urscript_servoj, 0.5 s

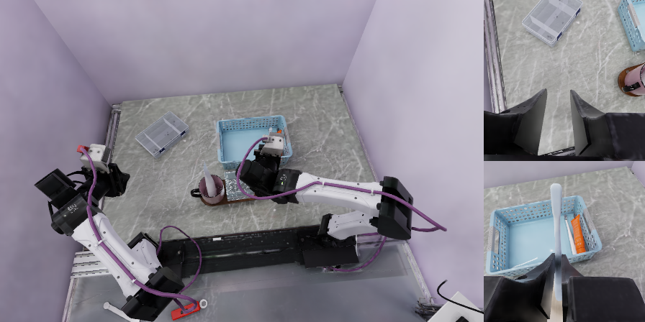R joints 64 74 52 -23 71 44, 264 -115 225, 95 -22 -23, -22 -97 -1, 9. L joints 43 44 55 -57 47 35, 207 347 261, 85 -21 -48, -23 -97 2, 34. Camera -148 -1 940, 47 -3 -88, -10 -100 -2
servoj([1.1110, 1.2999, 0.9069, -0.4035, 1.2393, 0.7719]) # right
rq_move(228) # right
servoj([0.7453, 0.7619, 0.9682, -0.9963, 0.8133, 0.6129]) # left
rq_move(158) # left

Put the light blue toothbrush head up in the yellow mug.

servoj([1.2004, 1.3872, 0.8112, -0.5029, 1.3095, 1.0757]) # right
rq_move(255) # right
rq_move(157) # left
